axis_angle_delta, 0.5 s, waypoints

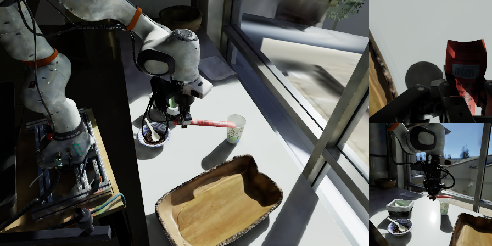R 390 -225 229, -1 2 -100, 23 97 2, 20. Camera 104 -851 895, 30 65 -69, 90 -43 -1

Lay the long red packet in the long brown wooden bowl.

position: -4.5 -20.7 -4.4; rotation: -0.12 -0.49 0.86 14.8; gripper: 0.0
